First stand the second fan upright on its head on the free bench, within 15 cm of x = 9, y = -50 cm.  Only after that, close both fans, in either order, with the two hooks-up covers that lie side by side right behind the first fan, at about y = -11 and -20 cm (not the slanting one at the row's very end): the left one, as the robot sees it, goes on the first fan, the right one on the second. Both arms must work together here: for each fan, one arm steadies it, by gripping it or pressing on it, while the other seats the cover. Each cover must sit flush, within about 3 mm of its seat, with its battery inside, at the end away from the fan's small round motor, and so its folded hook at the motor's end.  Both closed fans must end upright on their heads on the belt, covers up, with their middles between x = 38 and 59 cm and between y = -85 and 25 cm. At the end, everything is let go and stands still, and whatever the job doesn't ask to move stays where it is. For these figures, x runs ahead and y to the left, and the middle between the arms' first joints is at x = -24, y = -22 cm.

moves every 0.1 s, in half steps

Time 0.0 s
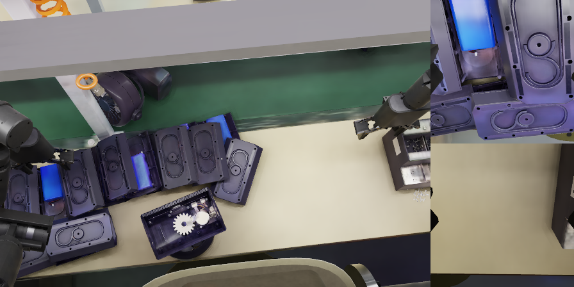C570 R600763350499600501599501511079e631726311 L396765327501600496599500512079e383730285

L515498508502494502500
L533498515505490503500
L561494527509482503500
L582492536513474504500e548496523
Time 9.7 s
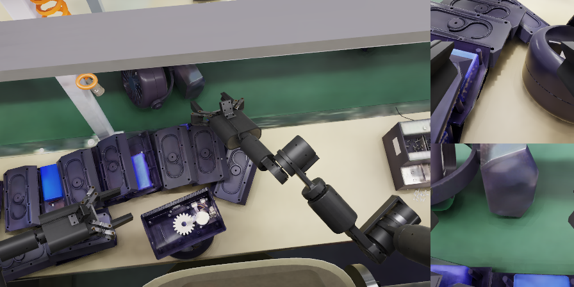C570 R491776382454549574589523540079e588751279 L443778309586527543547487413065e333705235

Re508498511 L506510392520514499500
L524508401516508496500
L537504412513504494500e512530446
L533504434507502493500e513528454
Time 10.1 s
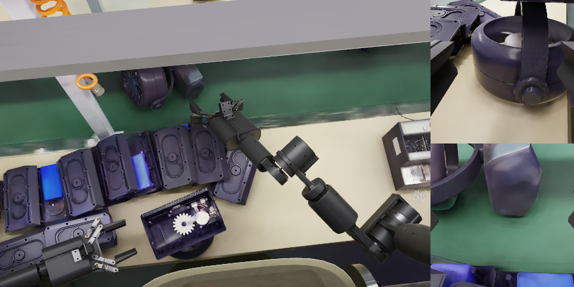C570 R491776381454549574589524540079e589750280 L448780287590519540541499409065e334708225

L522502456505502495500
L511500480
L503502493
hold
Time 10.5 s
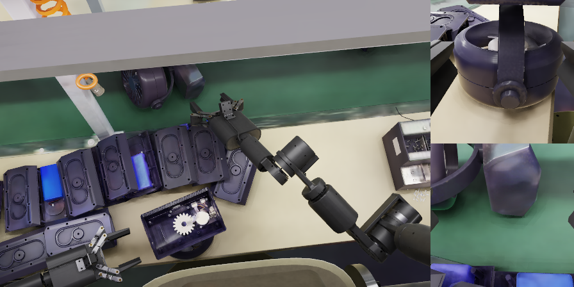C570 R491776381454549574589524540079e589750281 L450780283590517540540500408065e335711222

hold
R496510511498500498500 L517500504500500500492
R491520522496498499500 L531500507502500500492
R484534539493496497500 L549502515502500500488
R480546554491496493500 L560504519502502500500
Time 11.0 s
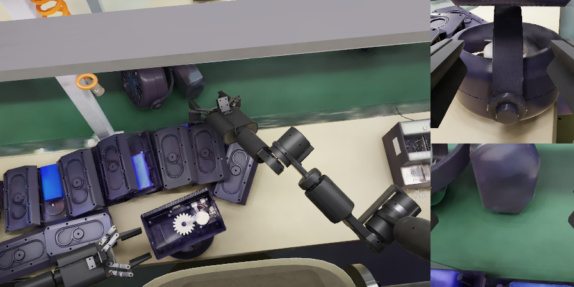C570 R489783387454554571589523540079e587747286 L457781285590517539540501408053e338716221

R477538550493498495500 L560504523502502500493
R474530544 L554506524
R475530538498498500500 L546506522502500500495
R477526536e475466536 L537506517e527538490
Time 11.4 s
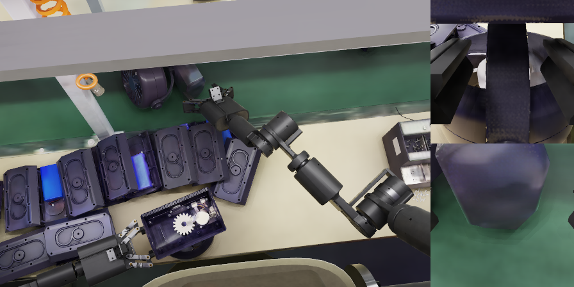C570 R485791396455556569589522540079e580740293 L468782289591516539539502408045e343725222

R477524536 L520502509e518522485
R475524536 L507500503
R476520530
R479516525
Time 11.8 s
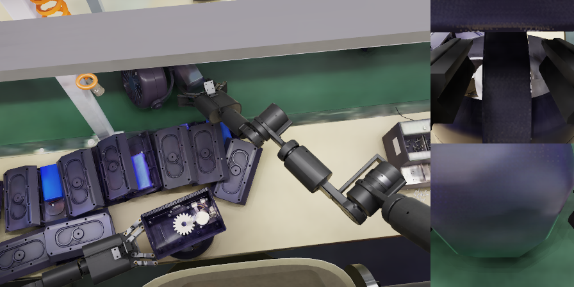C570 R480796403454557569589523540079e574733299 L470782290591516539539502408044e345727220

R488508514500500500460 L500500500498500500460
R495498505500500500460 L500500500500500500460
R498498500500500500460 L500502500500500500468
R500500502500500500460 L500500500500500500474
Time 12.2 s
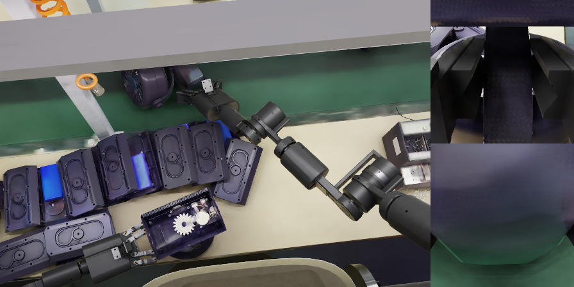C570 R479797404454557569589523540066e571731300 L470782290591517539539502408027e345727220

R500500500500500500460 L500500500500500500474
R500498500500500500460 L500500500500500500474
hold
hold
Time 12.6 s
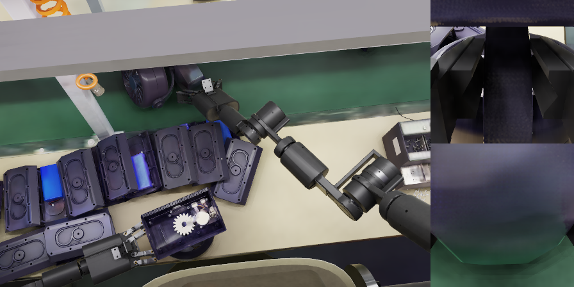C570 R479797404454557569589523540066e571731300 L470782290591517539539502408028e345727220

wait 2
R502484502 L498484500
R504468501 L496470501
R507454503502502500490 L482472501500510500490
R511450504506502497490 L470482500500518500490
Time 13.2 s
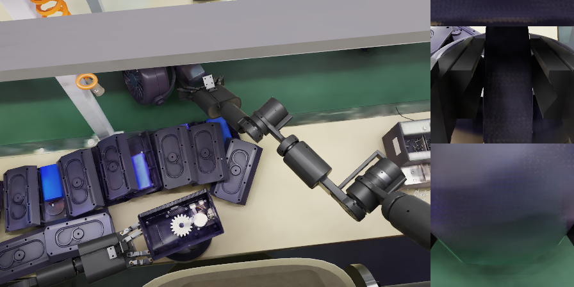C570 R481792404455557569589520541066e574732300 L468779289592517536536501407028e342723223

R516452502511502492490 L458490502502524500490
R522454499514504488490 L450492503502530500490e479462564
R532450497520506483490e515514490 L446494506502532502490e490474554
R538444496527506480490e517516489 L446496504504532501490
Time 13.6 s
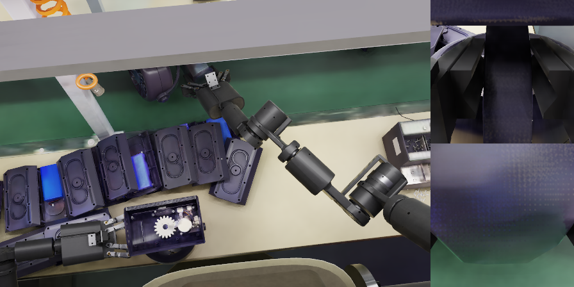C570 R486780404464552578592505539066e577736297 L456778290597518514515501401028e338715237

R545444493531506475490 L454500503504526499490
R551448490533508475490 L464502503502522498490
R560452481533504477490 L474506502502516498490e514522512
R569454474535502477490 L480508503502512500490e516528500
